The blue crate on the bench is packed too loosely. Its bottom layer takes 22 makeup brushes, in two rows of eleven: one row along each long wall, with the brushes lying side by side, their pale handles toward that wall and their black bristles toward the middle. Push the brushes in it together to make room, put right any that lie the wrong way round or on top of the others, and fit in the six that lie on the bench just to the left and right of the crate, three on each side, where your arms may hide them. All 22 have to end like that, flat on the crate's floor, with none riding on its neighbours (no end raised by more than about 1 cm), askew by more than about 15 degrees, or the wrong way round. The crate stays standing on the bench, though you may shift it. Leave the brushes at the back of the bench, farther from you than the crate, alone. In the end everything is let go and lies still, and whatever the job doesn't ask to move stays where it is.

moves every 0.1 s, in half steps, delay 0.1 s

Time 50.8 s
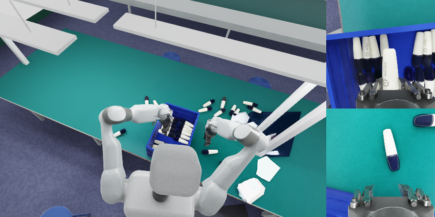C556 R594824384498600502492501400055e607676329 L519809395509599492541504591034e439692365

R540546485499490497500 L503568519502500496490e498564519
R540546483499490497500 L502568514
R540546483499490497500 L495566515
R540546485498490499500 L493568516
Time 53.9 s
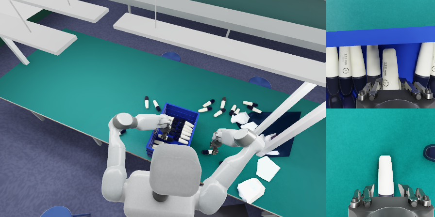C556 R613854378500600500510500400055e615697335 L516846403507600497535501594034e443722371

R496532498 L484554506e495544498
R496516500501500498465 L493548501e499542497
R497506501501500498465 L498538499
R496500500500500500474 L499518502500498500514
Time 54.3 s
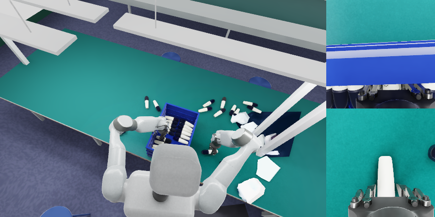C556 R613859378501600501510500400040e615701337 L513856404507600497535501594034e442729370

R496500500499500502488 L499506502502500501511
R496484500499500502488 L499498502502500501508
R498470499500500500488
R499444502 L498484499e486500498
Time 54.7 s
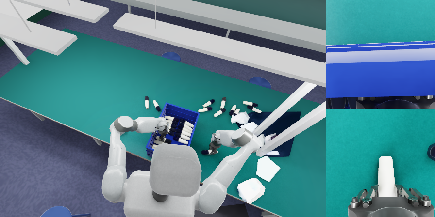C556 R613858378501600500510500401033e615700336 L513858404507600497535500594043e442730370

R500428500 L498472499e481494498
R500430504 L501472498
R500414504 L506444496
R501396503 L511414494
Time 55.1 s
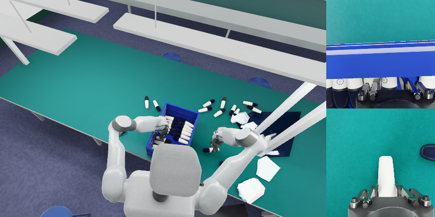C556 R612845377501600500510500401033e615690331 L514852404506600498534500594043e440728370

R500386509 L519394497
R500390509e512440438 L517396492
R500434504e518472455 L510424493
R499474508 L506450496
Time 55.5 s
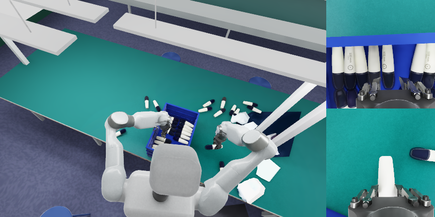C556 R613826377501600500510500401033e616679322 L517833404507600498534500594043e438717370

R496498498 L502470495
L502474496
L501480498
Re516510489 L501484498
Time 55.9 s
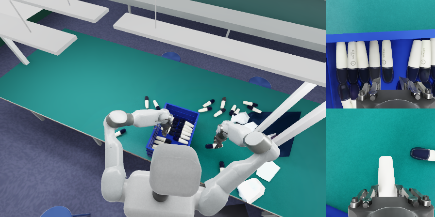C556 R613824378501600500510500400033e618678320 L518827403507600498535500594043e437712369

Re518512488 L501486498e505478498
R495500502 L501488498e505478498
L498490499
L499490497
